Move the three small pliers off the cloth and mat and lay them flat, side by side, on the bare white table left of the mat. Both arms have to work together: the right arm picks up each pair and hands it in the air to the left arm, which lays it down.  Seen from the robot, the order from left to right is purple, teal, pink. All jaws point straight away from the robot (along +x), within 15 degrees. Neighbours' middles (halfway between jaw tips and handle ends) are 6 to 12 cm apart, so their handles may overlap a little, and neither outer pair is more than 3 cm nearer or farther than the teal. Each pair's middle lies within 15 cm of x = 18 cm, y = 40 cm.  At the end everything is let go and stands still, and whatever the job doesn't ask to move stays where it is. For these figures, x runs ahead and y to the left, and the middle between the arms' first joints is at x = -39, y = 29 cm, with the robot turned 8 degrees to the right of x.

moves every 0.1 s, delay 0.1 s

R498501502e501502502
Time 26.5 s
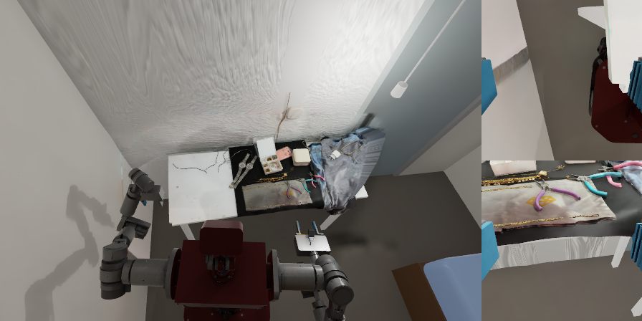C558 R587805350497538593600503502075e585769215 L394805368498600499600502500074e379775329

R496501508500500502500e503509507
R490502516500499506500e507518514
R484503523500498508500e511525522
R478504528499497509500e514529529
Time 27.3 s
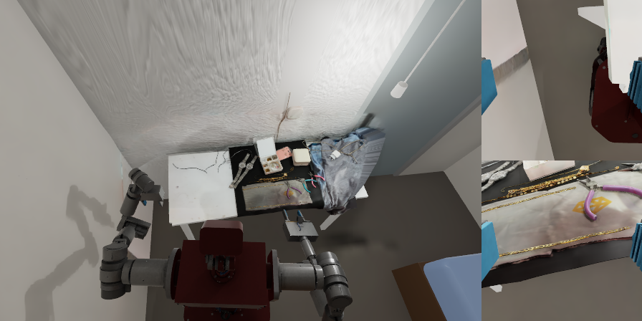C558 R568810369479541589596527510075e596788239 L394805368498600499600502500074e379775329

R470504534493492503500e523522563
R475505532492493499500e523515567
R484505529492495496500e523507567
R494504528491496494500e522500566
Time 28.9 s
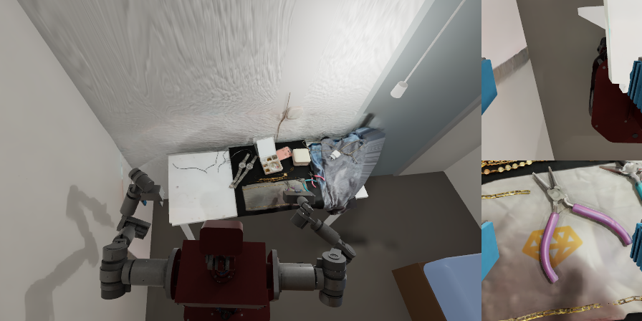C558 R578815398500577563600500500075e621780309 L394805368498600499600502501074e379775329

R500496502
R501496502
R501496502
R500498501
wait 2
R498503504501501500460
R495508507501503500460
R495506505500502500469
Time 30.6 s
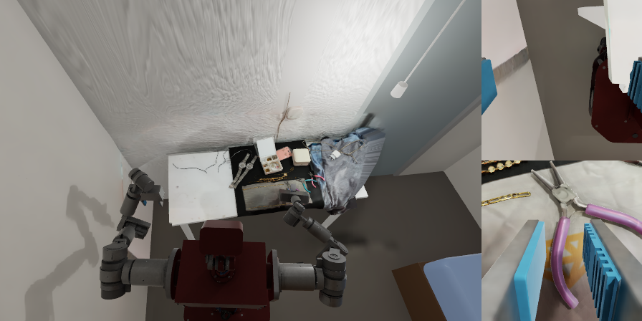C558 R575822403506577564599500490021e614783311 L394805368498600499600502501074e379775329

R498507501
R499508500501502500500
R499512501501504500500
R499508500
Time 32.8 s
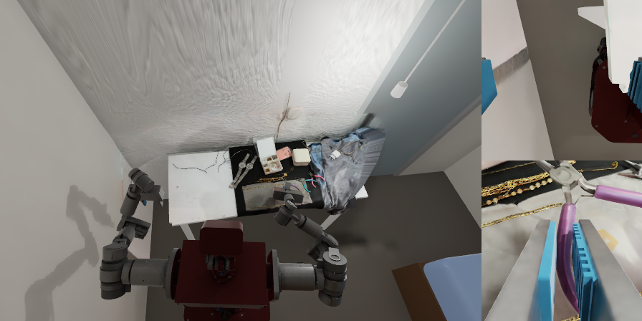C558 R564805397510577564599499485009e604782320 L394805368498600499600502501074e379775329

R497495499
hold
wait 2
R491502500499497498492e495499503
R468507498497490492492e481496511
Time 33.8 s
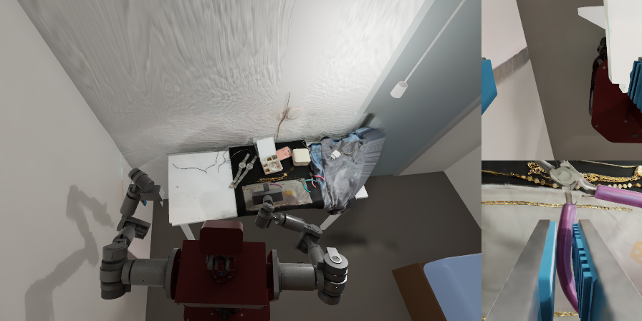C558 R537808394510576564595474516009e585777329 L394805368498600499600502501074e379775329

R437488489507477474492e446478510
R453486492507482479492e458481505
R473490495505490487492e475488502
R490495498502496495492e490495500
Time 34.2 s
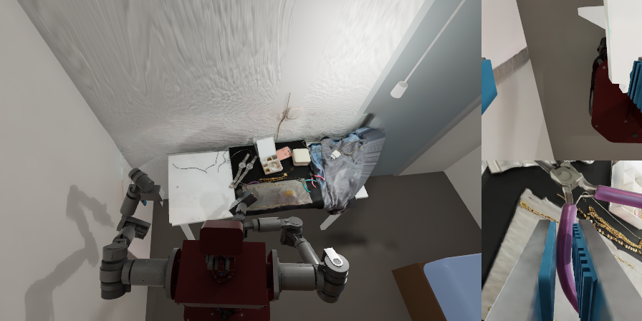C558 R513804390514567573571442540009e564769334 L394805368498600499600502501074e379775329

R498498500
hold
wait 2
L502500502e501500500
L508501506501498499500e502499502
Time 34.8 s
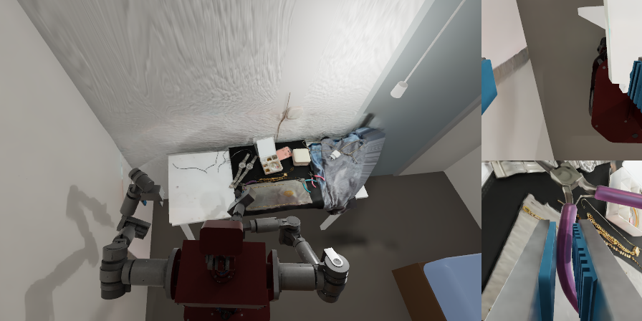C558 R511803389514566574568439541009e562768334 L394805368498600499600502501074e379775329

L517502511502495497500e503499503
L525502515503493495500e506498505
L532502519504492494500e508497506
L539502523504490493500e509495508
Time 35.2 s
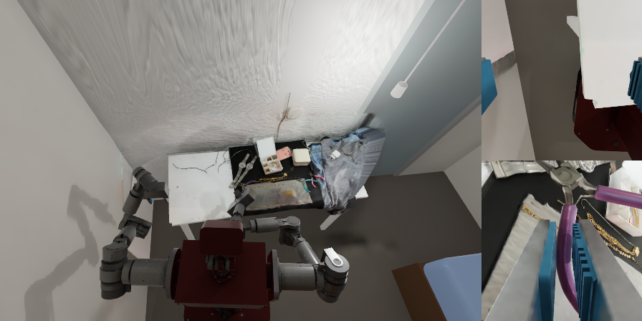C558 R511803389514566574568439541009e562768334 L404807374504600503599495512074e382774331

L546501524503489492500e511493510
L552500524503488490500e513493510
L556499524503486489500e514493510
L559498523502485489500e514491511
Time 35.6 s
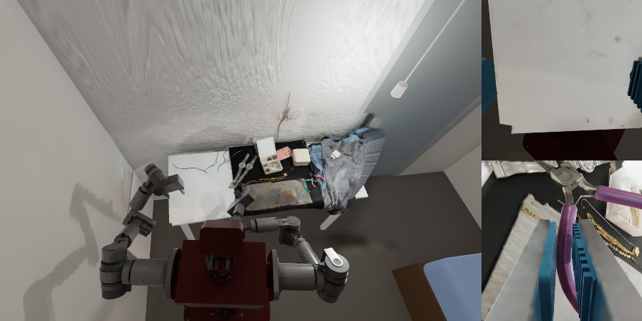C558 R511803389514566574568439541009e562768334 L426807385518598510593480531074e387771335

L562497521501485488500e515490511
L563495518499485487500e516489511
L563494516498484487500e516489511
L562493514498484487500e516489510
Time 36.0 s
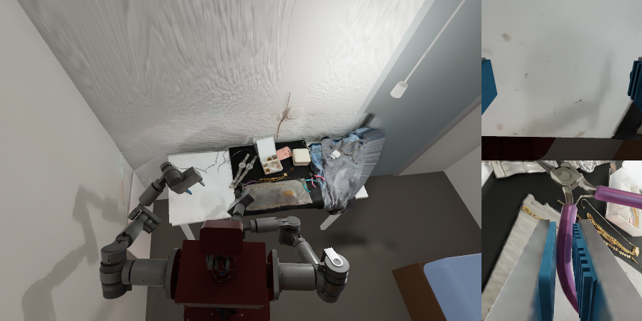C558 R511803389514566574568439541009e562768334 L450805393531594515579466551074e393768339

L560492511497485487500e516489509
L557492509496485488500e516488508
L552492507496486488500e515489507
L548492505496488489500e513490506
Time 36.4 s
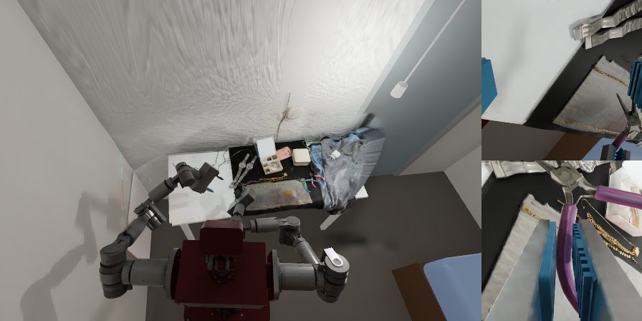C558 R511803389514566574568439541009e562768334 L479802398546586520553455572074e400762344

L542492504495489490500e513489506
L537492503496490491500e511491505
L531493502497491492500e509493503
L524495502497493494500e508494503
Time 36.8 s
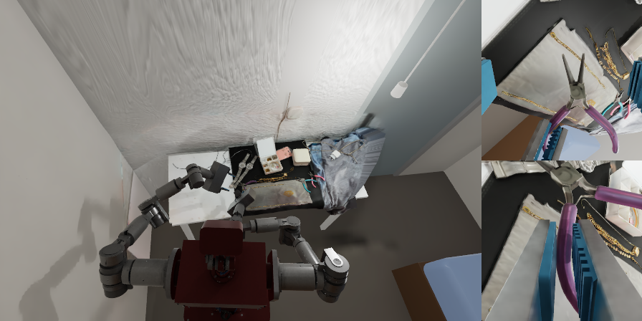C558 R511803389514566574568439541009e562768334 L493799399554581522536454581074e404759345

L516497501497496496500e506495502
L509498500499498497500e503497501
L503499500e501499500
hold
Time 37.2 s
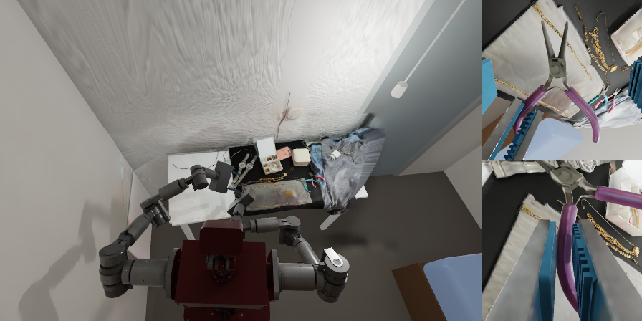C558 R511803389514566574568439541009e562768334 L500798399557579523528454584074e406757346

hold
hold
hold
L504504500499500501460
L506507500499500501460
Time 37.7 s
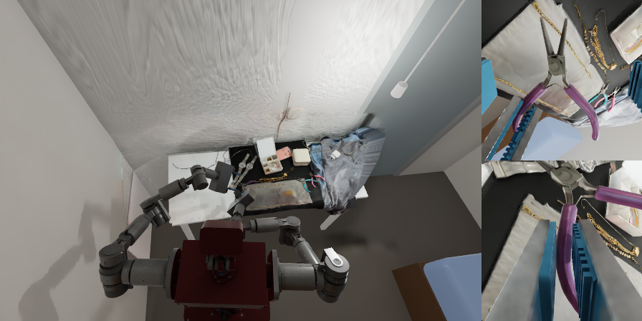C558 R511803389514566574568439541009e562768334 L500798400557579523528455585051e407757346

L506507500500500500484
L505507500e510508495
L503505500e509508495
L504504500
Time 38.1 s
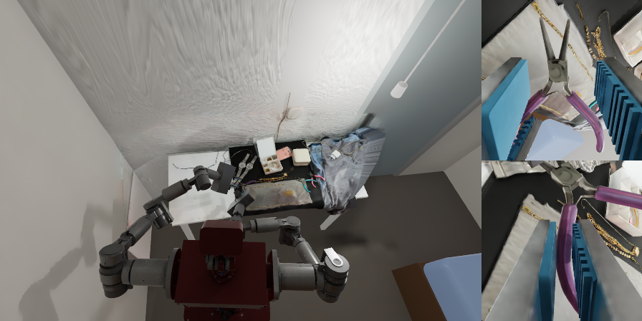C558 R511803389514566574568439541009e562768334 L502800400557579523529455584036e410758345

L504505501
L504505501500501501500
L503505500
L503504500
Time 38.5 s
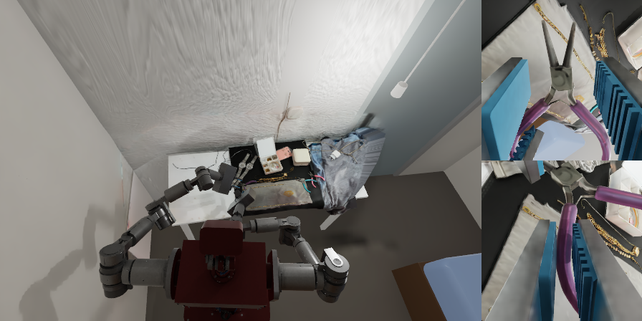C558 R511803389514566574568439541009e562768334 L504803400556580522529455585036e412759345

L502503501
L502502501
L502502501
L502503501
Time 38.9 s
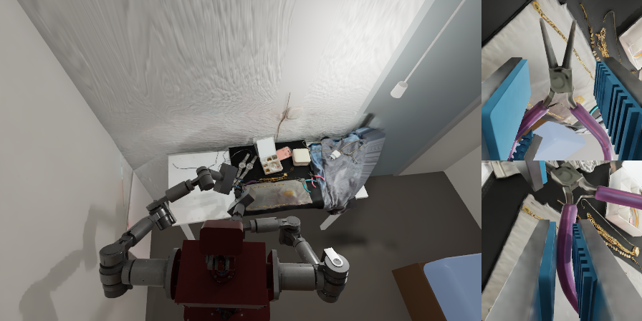C558 R511803389514566574568439541009e562768334 L505804400556580522530455584036e413759344

L502503500
L502502500
L502502501
L501502501
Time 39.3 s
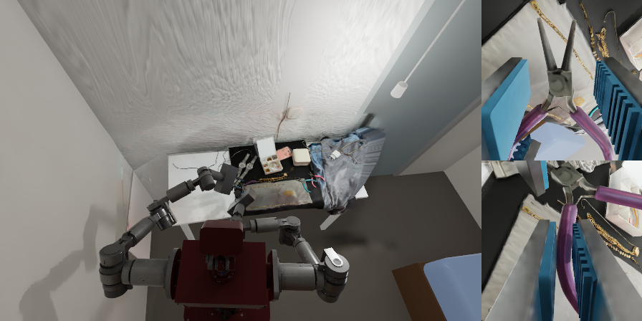C558 R511803389514566574568439541009e562768334 L506805401556580522530455584036e414759344

L501502500
L501502500
L501502500
L502502501
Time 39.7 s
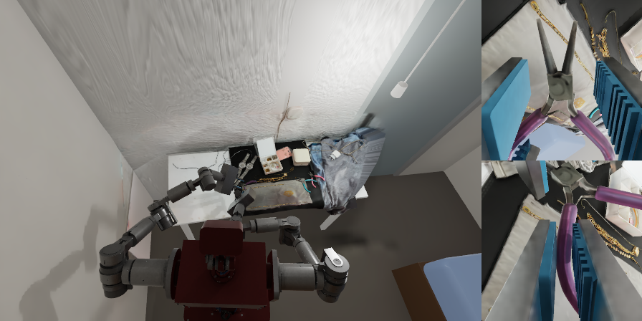C558 R511803389514566574568439541009e562768334 L506806401556580523529455584036e414759344

L502502501
hold
L501501500499500500491
L501502500499500500491
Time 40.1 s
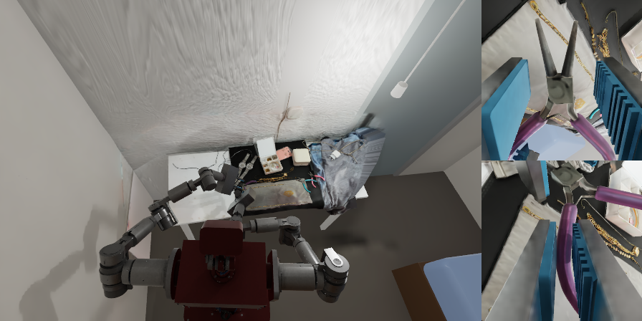C558 R511803389514566574568439541009e562768334 L507807401556580522530456585033e415759344

L502502500
hold
L500500500500500500473
L500500500500500500473
